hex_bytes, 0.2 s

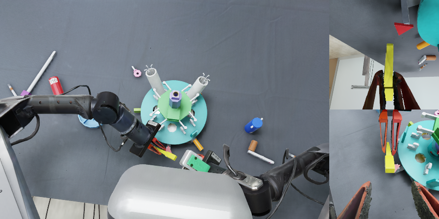R 64 839 71, -60 71 37, 52 0 85, 41. L -10 898 117, 59 72 -37, 53 1 85, 9. Camera 1027, 0 96 26, 100 0 0

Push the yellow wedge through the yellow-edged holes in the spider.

8058058068008008007D87F27FB802800800800FFF
